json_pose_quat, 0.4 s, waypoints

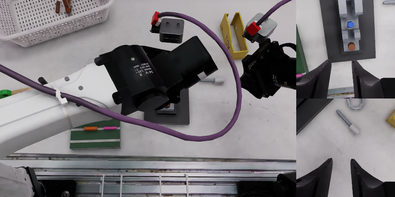R 257 -200 150, 51 49 -71, 70 -71 1, 26. L 228 -6 162, 59 -10 -80, -12 -99 4, 31. Camera -3 17 690, 36 1 -93, 1 -100 -1
{"right": {"position": [0.257, -0.200, 0.150], "rotation": [0.143, -0.854, -0.352, -0.356], "gripper": 0.026}, "left": {"position": [0.228, -0.006, 0.162], "rotation": [0.037, 0.947, -0.051, 0.314], "gripper": 0.031}}

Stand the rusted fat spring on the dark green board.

{"left": {"position": [0.226, -0.025, 0.109], "rotation": [0.005, 0.960, -0.016, 0.279], "gripper": 0.030}}
